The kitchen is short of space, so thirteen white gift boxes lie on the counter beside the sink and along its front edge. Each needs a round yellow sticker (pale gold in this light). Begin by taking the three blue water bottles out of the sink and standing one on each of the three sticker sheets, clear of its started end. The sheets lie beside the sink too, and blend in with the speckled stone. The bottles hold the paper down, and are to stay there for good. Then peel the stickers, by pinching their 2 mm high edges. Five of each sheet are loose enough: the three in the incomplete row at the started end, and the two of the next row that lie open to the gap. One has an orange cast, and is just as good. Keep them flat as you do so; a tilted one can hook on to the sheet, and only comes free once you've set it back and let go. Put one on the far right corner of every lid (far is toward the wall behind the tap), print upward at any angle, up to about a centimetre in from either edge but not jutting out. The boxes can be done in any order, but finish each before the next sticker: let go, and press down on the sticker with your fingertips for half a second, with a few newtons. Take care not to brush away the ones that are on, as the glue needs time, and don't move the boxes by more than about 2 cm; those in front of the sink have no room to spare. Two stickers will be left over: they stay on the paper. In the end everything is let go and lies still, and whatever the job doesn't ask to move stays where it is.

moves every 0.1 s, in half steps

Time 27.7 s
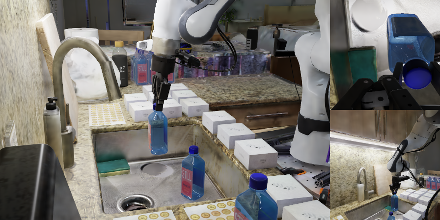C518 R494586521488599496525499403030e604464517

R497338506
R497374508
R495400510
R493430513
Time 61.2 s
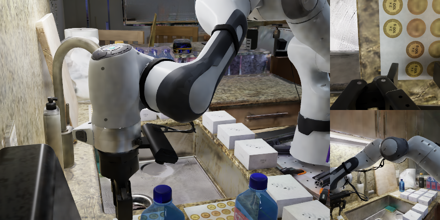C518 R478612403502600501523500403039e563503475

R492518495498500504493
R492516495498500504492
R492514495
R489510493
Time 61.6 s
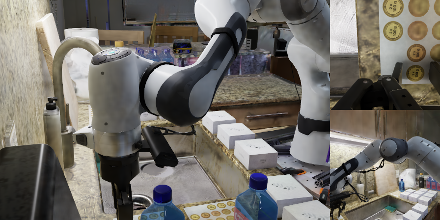C518 R479613403502600501523500403031e562504475

R490508495
R490508495
R490508495
R490508495
R490508495
R490508495
R490508495
R490508495
R490508495
R490508495
R490508495
R490508495
R490504495498500504478
R490500495498500504478
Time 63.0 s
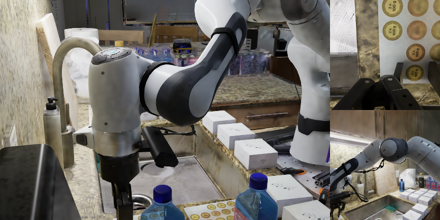C518 R478613403502600501523500403023e562504475

R490500495498500504481
R494500497498500504491
R500490500498500504491
R506482505498500504491
R506468505
R506454505
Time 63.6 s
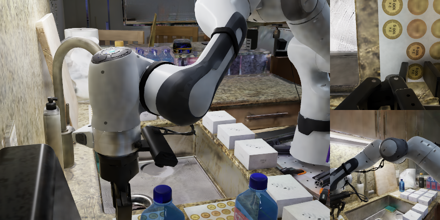C518 R478612402501600500523500403018e563504475

R506434505
R507420507
R511418511
R517422515
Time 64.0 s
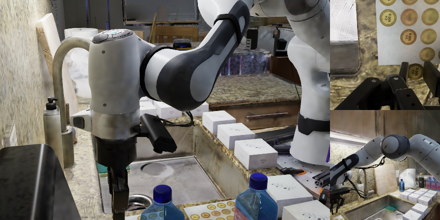C518 R476604401498600499524499403018e564501476

R519438516
R521450516
R519468516
R519478514
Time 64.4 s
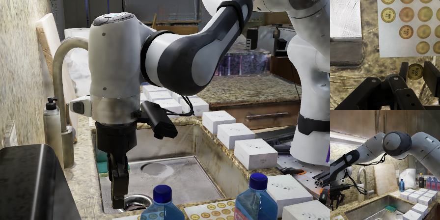C518 R476598401498600499523499403018e566498477

R519486514
R519486514
R519486514
R519486514
R517488513
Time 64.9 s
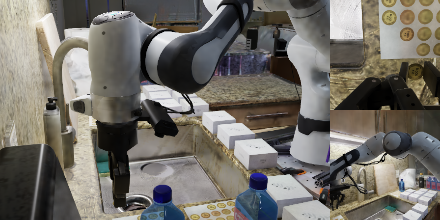C518 R477597402499600499523500403018e566498477

R513490511
R511494509
R506498505
R502502504
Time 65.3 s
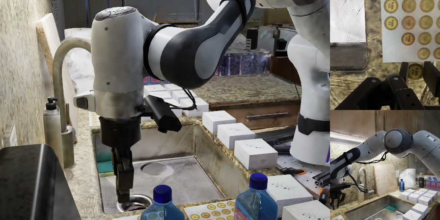C518 R479596403500600500523500403018e567496477

hold
R498504500
R496502498
R496500496
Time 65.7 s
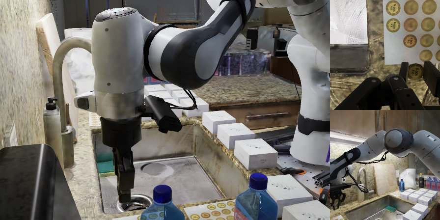C518 R479596404500600500523500403018e567495478

R496500494
R496500494
R496500494
R496500494
R496500494
R516498499
R535498505
R582496519
R623494534
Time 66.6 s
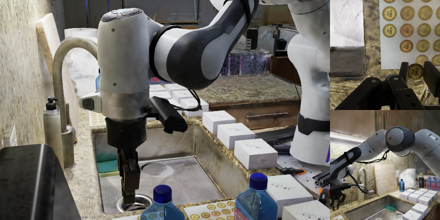C518 R483597403500600499524499403018e570492479

R660490547
R681484557
R692482564
R694482570
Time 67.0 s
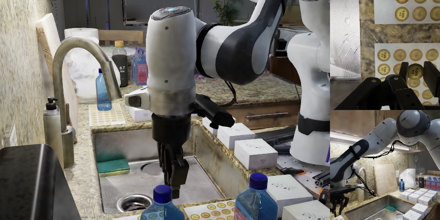C518 R506596407501600499526499403018e582480485

R692482570502506502490
R688482567502506504490
R684484545500506504490
R683484523500504504490
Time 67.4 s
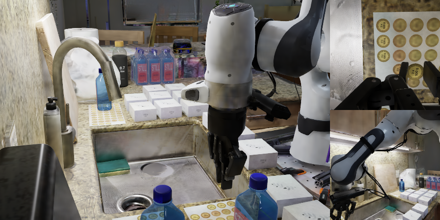C518 R533595413502600500525500403018e597469492

R674488488498504504490
R663490458498504504490
R638502444498506504490
R615512440498506504490
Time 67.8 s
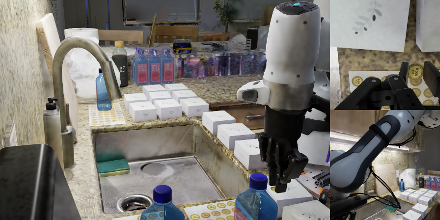C518 R558594407501600500526500403018e607466495

R571526458498506502490
R534536475
R507532487
R493524493
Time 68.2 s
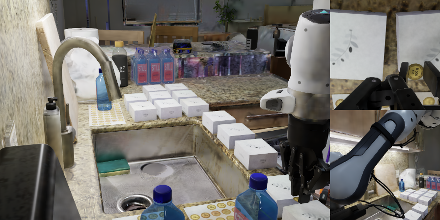C518 R566597404501600499525499403018e608466494

R491514491
R491508491
R489508493
R489514493
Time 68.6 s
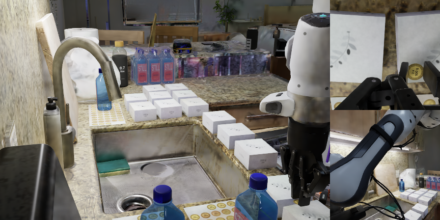C518 R566598404501600499524499403018e607467493

R491516493
R492516495
R492514495
R492512495
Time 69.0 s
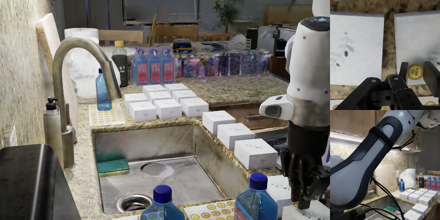C518 R566600404502600499523499403018e607467492

R490508497
R490506497
R490506497
R490504497
R490504497
